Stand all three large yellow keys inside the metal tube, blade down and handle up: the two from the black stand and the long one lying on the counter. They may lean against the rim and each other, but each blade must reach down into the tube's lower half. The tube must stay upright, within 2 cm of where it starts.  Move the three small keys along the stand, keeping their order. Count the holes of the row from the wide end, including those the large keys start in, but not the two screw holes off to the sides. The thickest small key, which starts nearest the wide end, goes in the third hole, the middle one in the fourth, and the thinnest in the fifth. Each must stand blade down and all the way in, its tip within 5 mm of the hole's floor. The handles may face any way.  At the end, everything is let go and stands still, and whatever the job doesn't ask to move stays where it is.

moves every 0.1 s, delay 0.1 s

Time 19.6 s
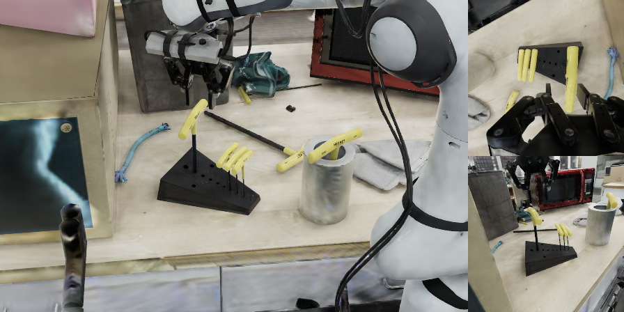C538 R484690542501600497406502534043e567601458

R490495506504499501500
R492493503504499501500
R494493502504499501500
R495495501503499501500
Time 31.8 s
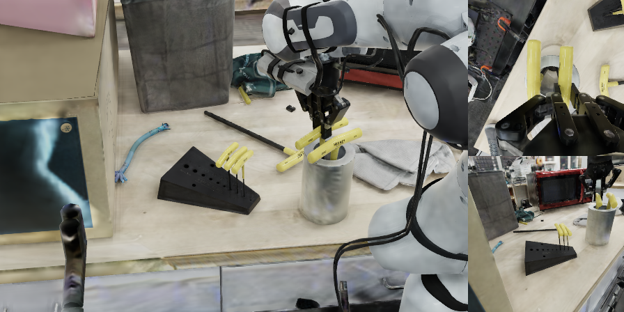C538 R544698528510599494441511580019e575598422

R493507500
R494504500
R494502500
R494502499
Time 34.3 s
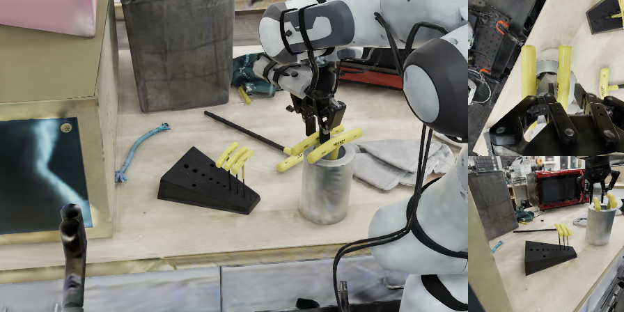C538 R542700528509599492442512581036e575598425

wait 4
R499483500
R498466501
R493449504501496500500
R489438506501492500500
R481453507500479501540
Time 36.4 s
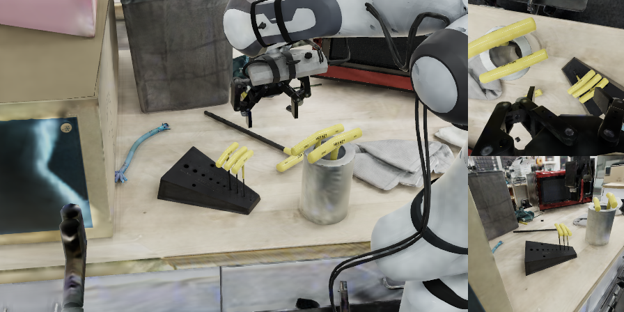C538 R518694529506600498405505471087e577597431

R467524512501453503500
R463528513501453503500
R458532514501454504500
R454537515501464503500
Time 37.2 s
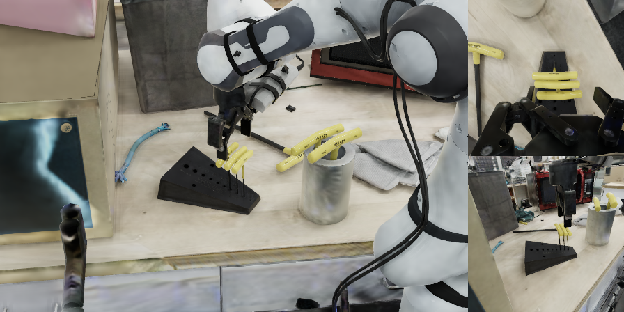C538 R500711531502600499448500415087e571598446

R487501511503497501500
R489498509503497502500
R490499508503498502500
R491500506
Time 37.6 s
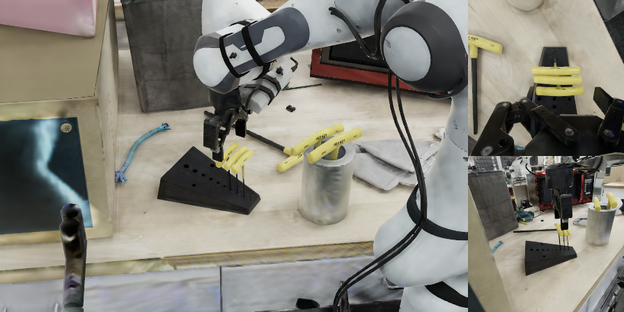C538 R498711532502600499450500413087e570598449

R494502504
R497502503
R499502502
hold
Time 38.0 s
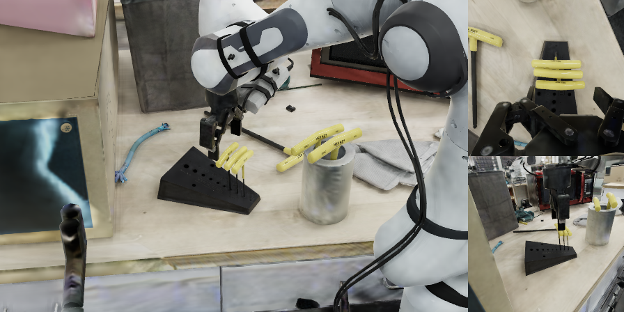C538 R496712533500600501451501413087e570598450

hold
hold
hold
hold
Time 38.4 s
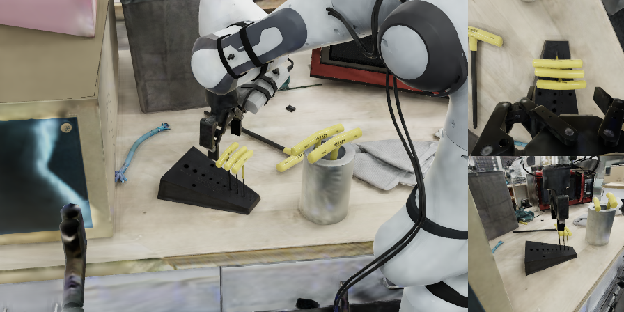C538 R496712534500600501451501413087e569598450

hold
R501504500500499500500
R501508500
R501511501499499500500
R502511500
R502511500
R502511500
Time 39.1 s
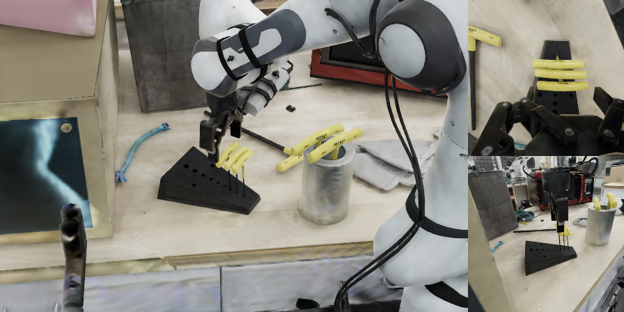C538 R496714534500600500451501413087e569599452

R502511499
R502512499
R502510498
R502508498
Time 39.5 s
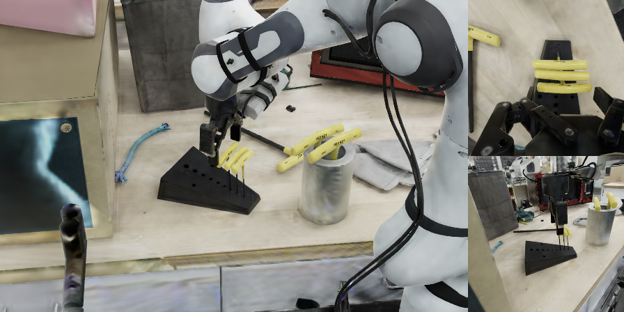C538 R496716534500600500451500413087e568599453

R502505498
R503503498
R503503498
R503502498
R503502498
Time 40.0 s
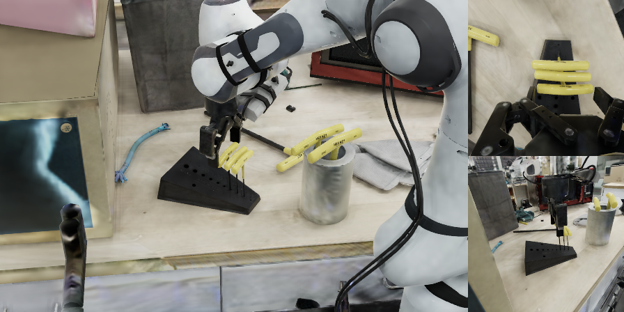C538 R496717534500600500452500413087e568599454

R503501498
R502500499
hold
R501498500
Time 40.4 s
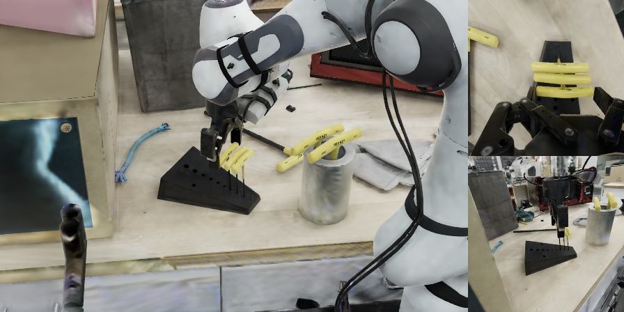C538 R496718534500600500452500412087e568599454

R501498500
R501498500
R501498500
hold
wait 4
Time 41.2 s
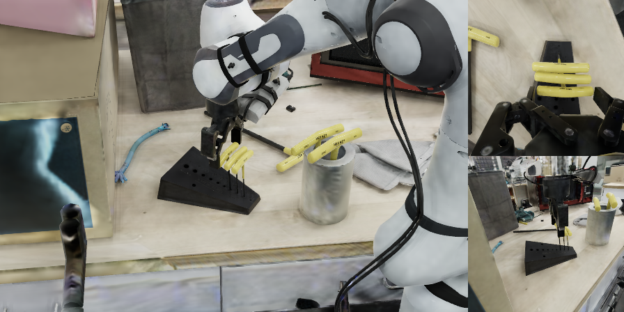C538 R496718534500600500452500412087e568599453

hold
R500500500500500500460
R500500500500500500460
R500500500500500500460
R500500500500500500460
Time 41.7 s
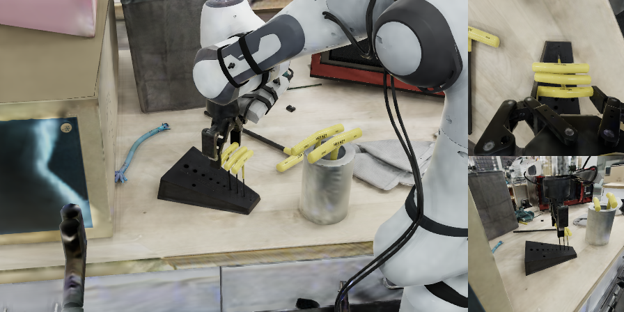C538 R497718534500600500452500412079e568599453

R500500500500500500460
R500500500500500500460
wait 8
R500493500
R500486499
R500479499
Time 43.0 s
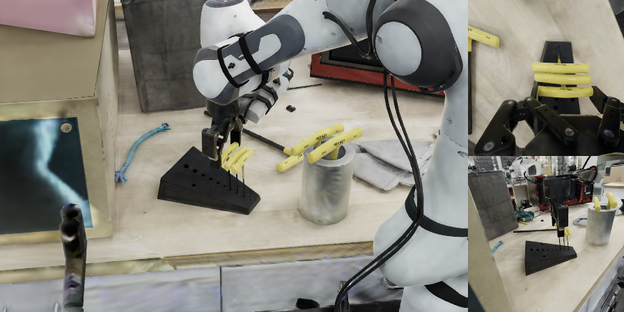C538 R496717534500600501452501412078e569599453

R500474499
R495467501
R489462503
R478468509497500500490
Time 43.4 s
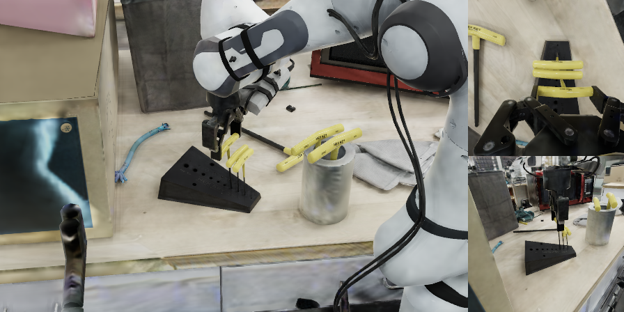C538 R497711535500600503452503412078e570598450

R470477512496500500490
R470488511496500499490
R469498511495501499490
R471504512495501499490
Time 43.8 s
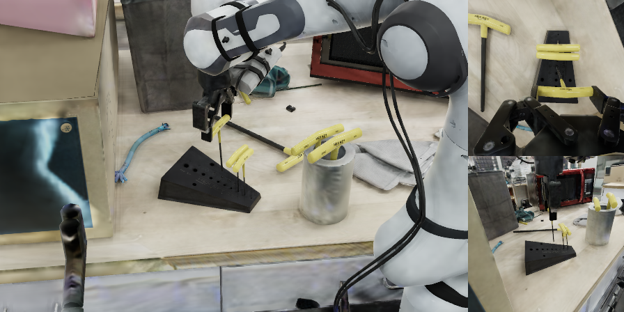C538 R491703538499600503453503412078e569599451

R474505512496502498490
R476505510496502498490
R480504508496503498490
R484505505497503498490
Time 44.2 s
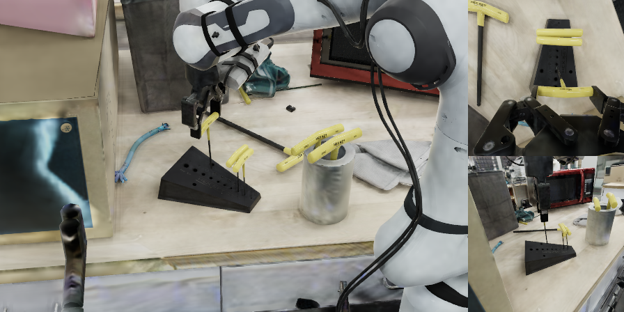C538 R486704541499600502454501411078e566600457

R487507504497503498490
R489509502497502498490
R490510502497502498490
R490510502498502498490
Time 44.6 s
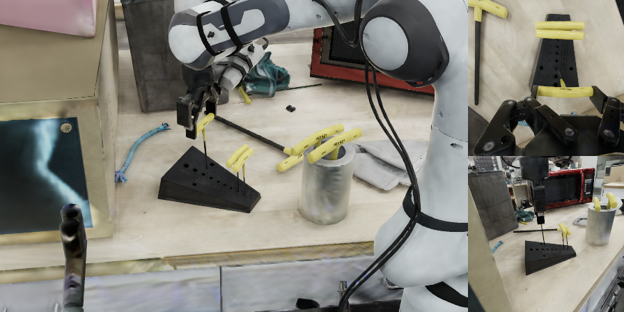C538 R484705542499600501454500411078e565601460

R490507502498503499490
R491505501498503499490
R491503501499503499490
R491502501
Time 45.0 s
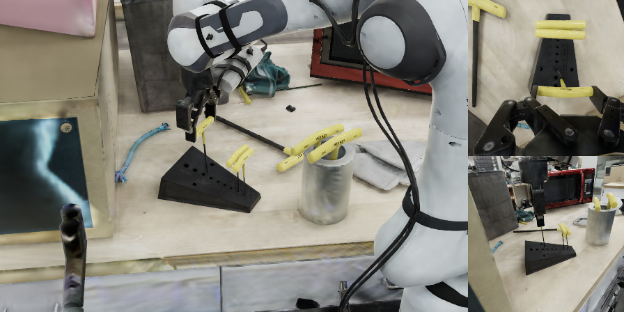C538 R484707542500600500454500411078e564602461

R491502501
R491502501
R492502501
R495502501
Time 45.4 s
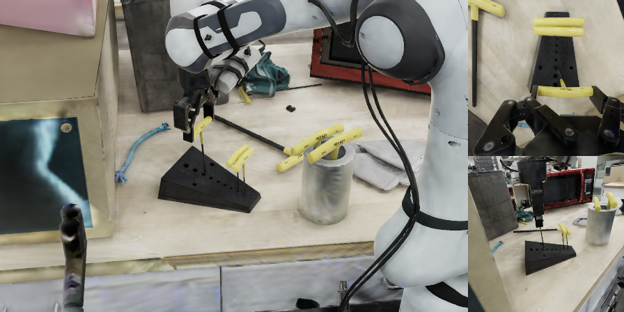C538 R483707542500600500453500412078e564602462

hold
hold
R502498499
R502498499
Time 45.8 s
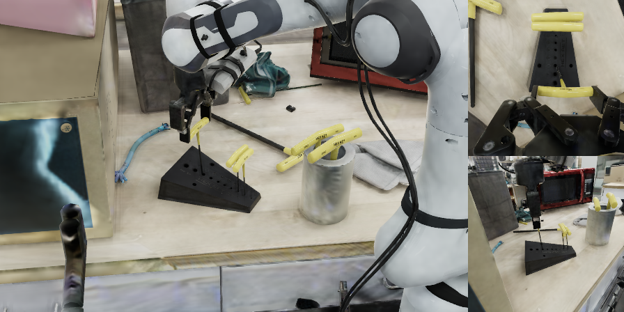C538 R481708543500600499452500412078e563603463

R502498499
R502499499
R502499499
R502499499
R502499499
R502499499
R502502500
R502504502
R502504502
R502504501
R501504501
R501504501
R501504501
R501504501
R501504501
R501503502
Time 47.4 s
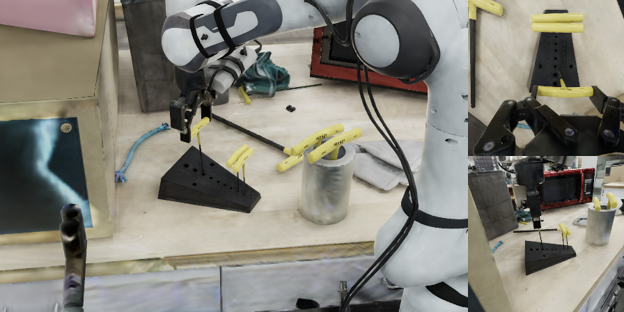C538 R482708543501600499452500412078e563603463

R500502502
R499501503
R499501502
R498501502
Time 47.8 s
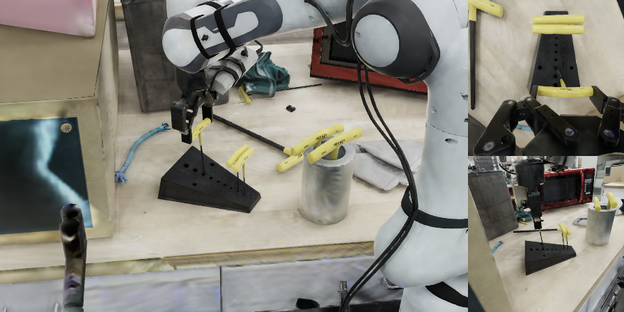C538 R482709543501600499452500412078e563603464

R498501502
R498500502
R499500501
hold
hold
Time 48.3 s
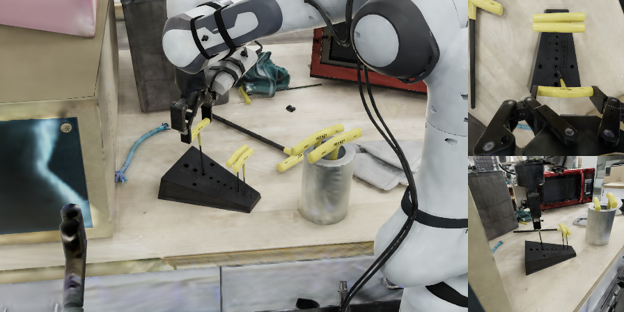C538 R482709543501600499452500412078e563603464

hold
R500503500
R500506500
R500507500
R500506500
R500503500
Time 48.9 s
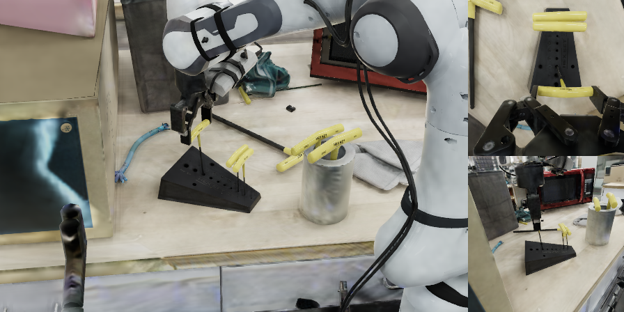C538 R482710543501600499452500412078e563603464

hold
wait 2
R501506500
R501510500
R501514499
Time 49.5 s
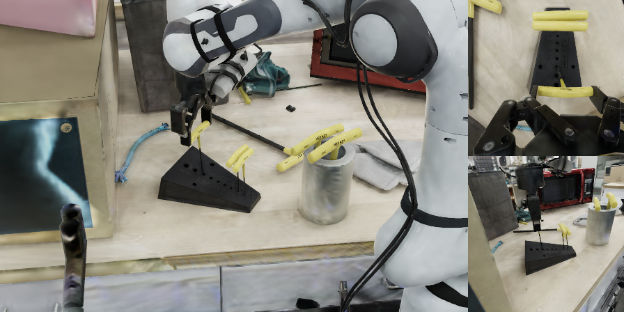C538 R482711543501600499452500412078e563603465

R501511499
R501510500
R500509500
R500510500
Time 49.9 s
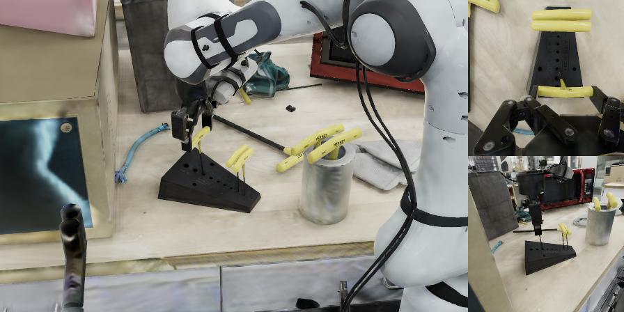C538 R482714543501600499452500412078e562604466

R500511500
R501510500
R501507500
R500504500
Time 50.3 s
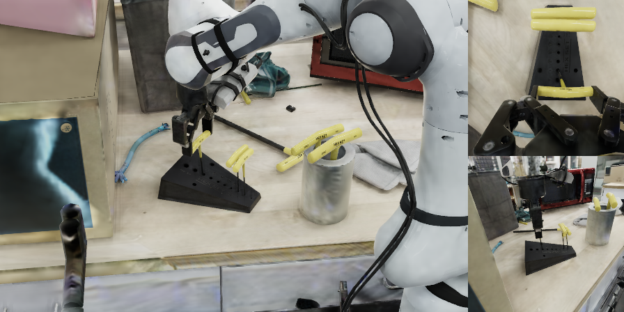C538 R482717543501600499453500412078e562604466

hold
hold
hold
R500501500500501500514
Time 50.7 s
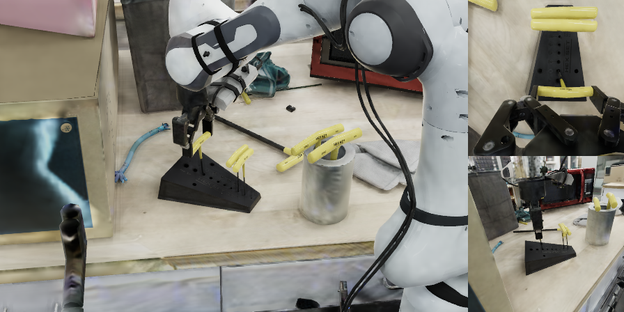C538 R482717543501600499453500412078e562605467

R500501500500501500509
R500501500500501500509
R500501500500501500505
hold
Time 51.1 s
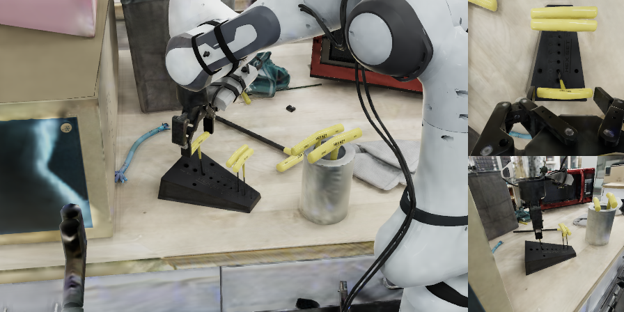C538 R482718543500600499452500412087e562605467

hold
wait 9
R503485498
R505471497
R519474490
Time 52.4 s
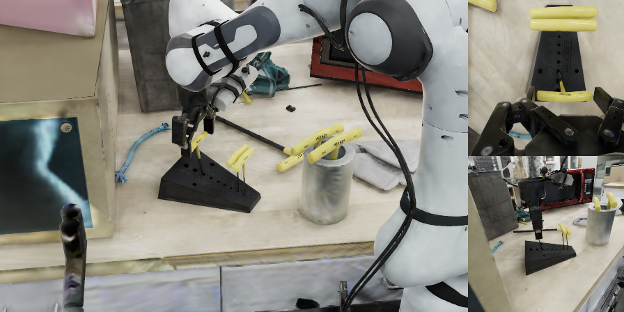C538 R482717543500600500452500412087e562604466

R530479484498500500500
R538489478497499500500
R536495477496499501500
R532497478496498501500
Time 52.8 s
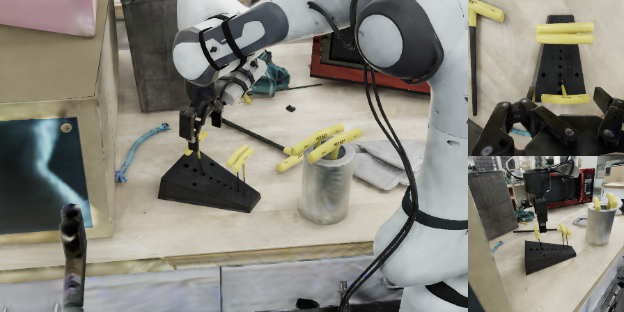C538 R487713542501600501451501413087e565602461

R527497480497498502500
R522497483498498502500
R519497485498498503500
R515497487498498503500
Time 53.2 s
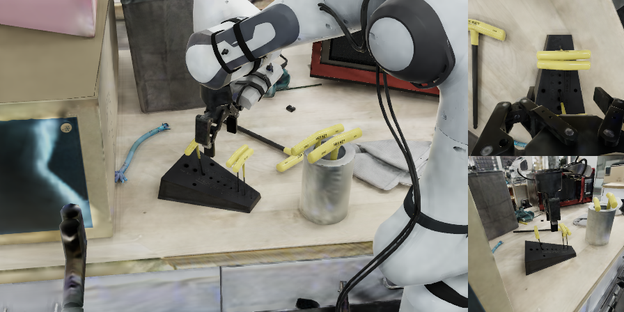C538 R495714538501600499451500413087e567600457

R513497489498498503500
R512496490499499503500
R511496490499499503500
R511496490499498503500
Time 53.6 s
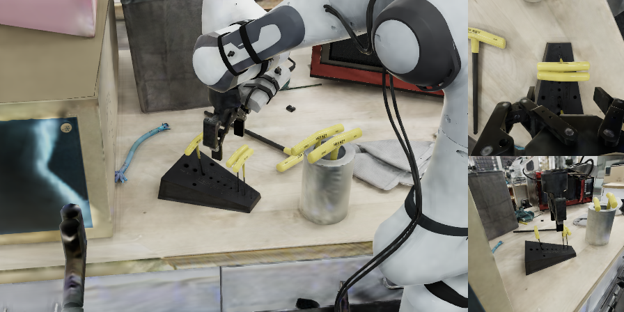C538 R498715536501600498451499413087e569599454

R508496491499498503500
R505496493499498503500
R503496494499498503500
R502496495499498503500
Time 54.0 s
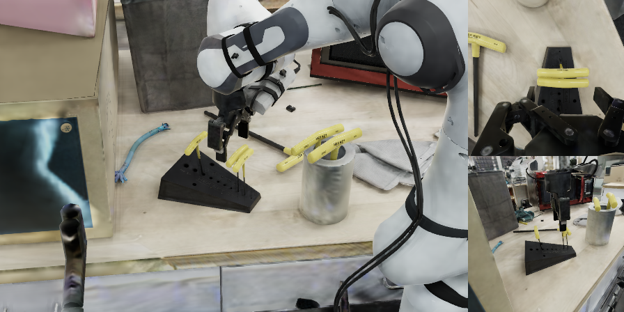C538 R500715535501600499451499413087e570599452

R502495495498498503500
R502495496498499502500
R502495497
R502497497
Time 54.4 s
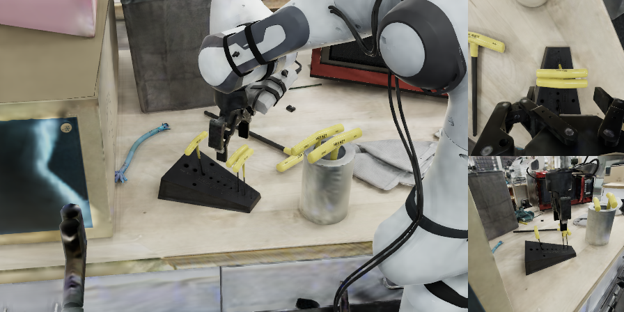C538 R500714535499600498451498413087e570598451

R501498496
R500500496
R500500497
R499500498
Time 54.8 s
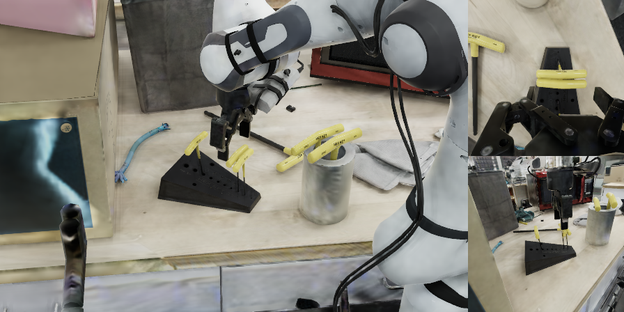C538 R501714534498600498452497412087e570598450

hold
hold
hold
hold
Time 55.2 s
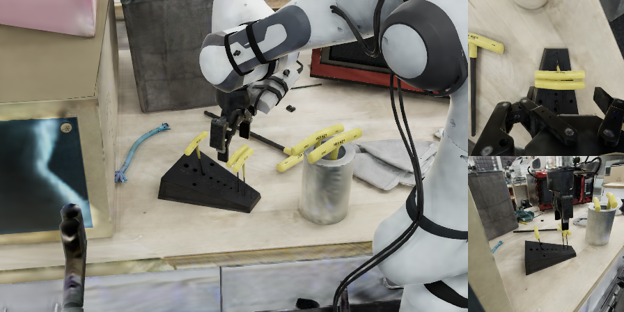C538 R501714534499600497452497412087e570598450

hold
R499499502
hold
hold
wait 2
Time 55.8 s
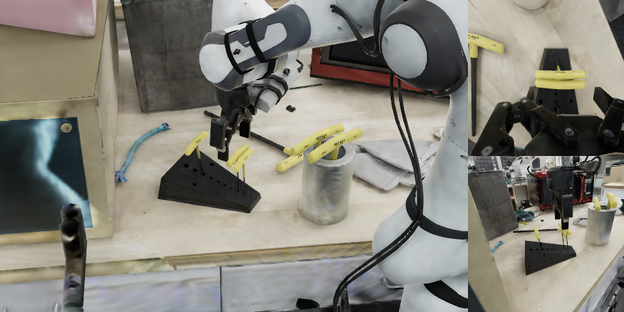C538 R501713534499600497452497412087e570598450

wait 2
R500507501499500501500
R500511502498500502500
R500513503497500502500
R499512504497500502500
R498512504498499502500
R497511504
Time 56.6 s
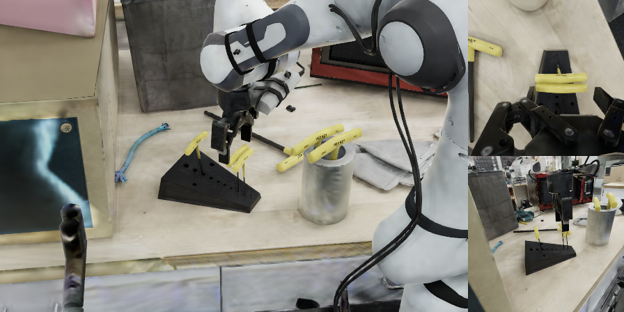C538 R501716534499600494451495413087e570599452

R497512504
R497512504501498503500
R496511505501498503500
R496508505502498503500
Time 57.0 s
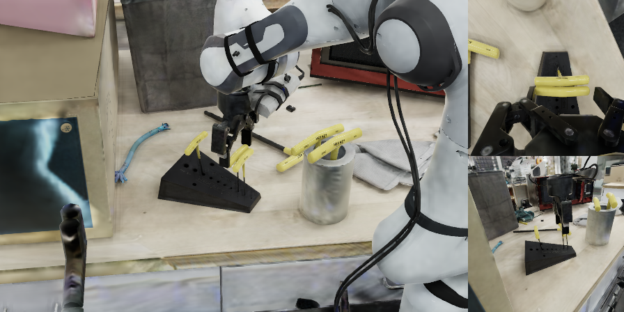C538 R501718534499600493451493413087e569599454

R497507505502499503500
R497505504502499503500
R498504504502499502500
R498504504502499502500
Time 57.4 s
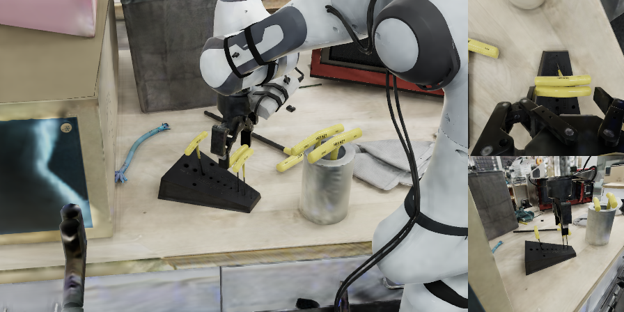C538 R501719534499600493451493413087e569599455

R498504504502499502500
R499504503
R500504501
R501503500
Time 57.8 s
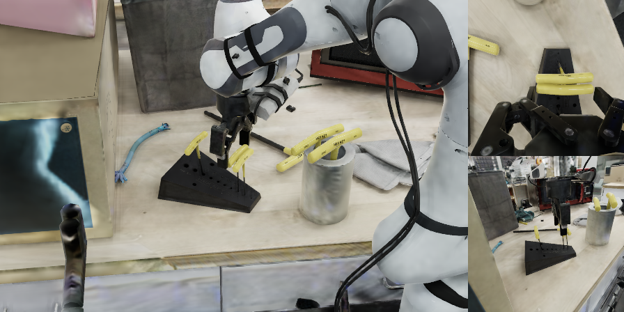C538 R500720535497600494451494413087e569599455

hold
hold
hold
hold
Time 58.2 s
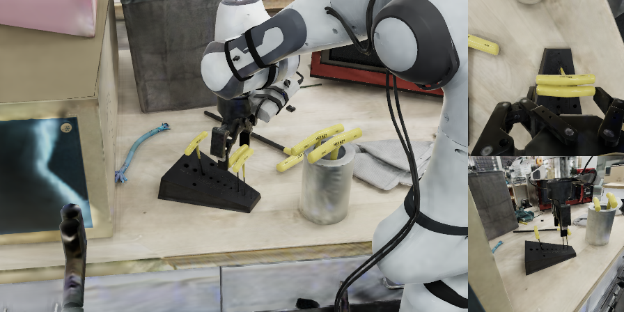C538 R501720535497600494451494413087e569599455

hold
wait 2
R499499499500499500460
R499499499500499500460
R499499499500500500460
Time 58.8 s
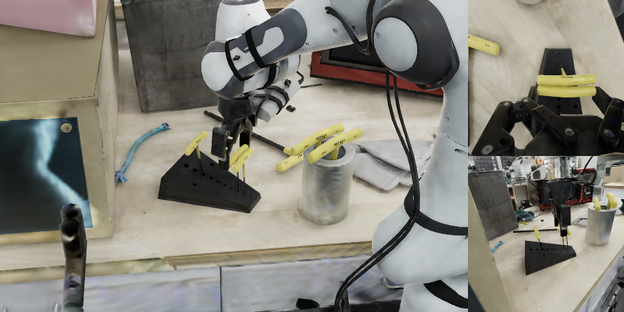C538 R501720535497600494452494413081e569599455

R500499499500500500460
R500499499500500500460
R500499499500500500460
hold
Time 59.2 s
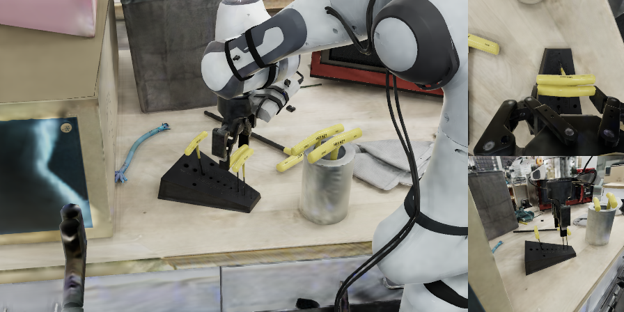C538 R500720535497600494452494413078e569599455

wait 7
R501491500
R500484501
R499474501
R498465501
R486465506501500499490
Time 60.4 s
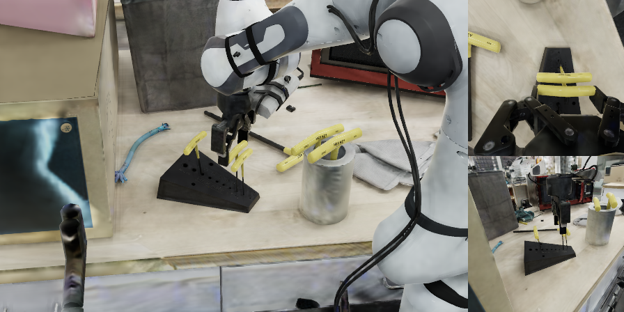C538 R500716535496600495452494413078e570599453

R477469509502500499490
R478479509
R477490509501501497490
R478498511502501496490
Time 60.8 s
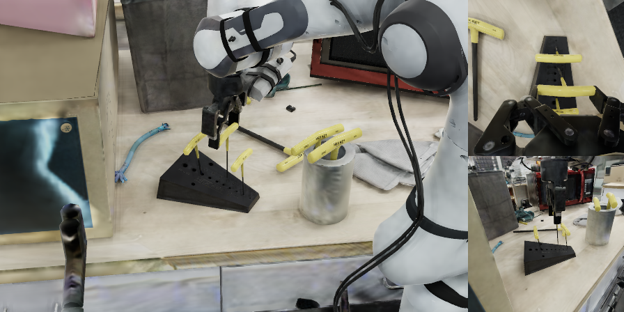C538 R495707537494600499453496412078e570598451

R478503512502501495490
R479505513502502496490
R482506513501502496490
R487508513501502497490
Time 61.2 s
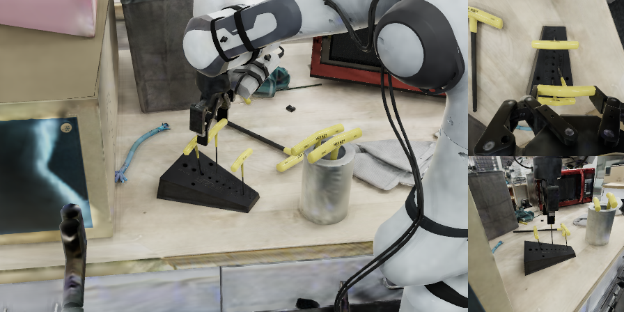C538 R489706538495600501453498411078e569599453

R490510512501502497490
R492512511501502497490
R492514511501502497490
R491514511502502497490
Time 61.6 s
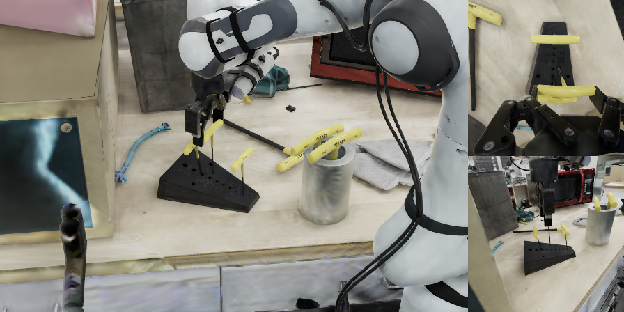C538 R488707538496600501453499412078e567600455

R491512511502502498490
R492509510502502498490
R493506510
R494504510
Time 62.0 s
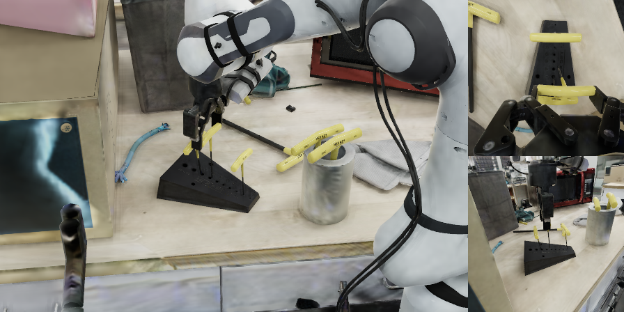C538 R487709539496600501453499412078e567600457

R494504510
R495504509
R495505508
R496504506
